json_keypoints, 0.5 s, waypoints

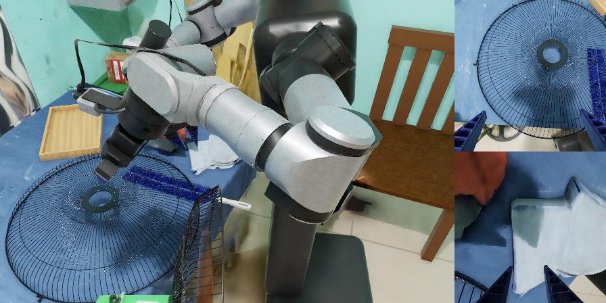R 275 -52 50, -31 -11 -94, -89 -31 33, 35. L 337 312 300, 53 -17 -83, -28 -96 2, 103. Camera 59 861 835, 8 -75 -66, -99 -11 0
{"right": {"points": [312.3, -39.1, 163.1, 298.8, -43.5, 40.8, 250.2, -60.4, 59.0]}, "left": {"points": [273.5, 332.2, 400.0, 320.2, 252.5, 301.7, 354.5, 371.0, 299.3]}}

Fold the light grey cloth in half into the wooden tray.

{"right": {"points": [314.0, -42.7, 130.4, 299.3, -47.4, 8.4, 250.5, -61.7, 26.8]}}
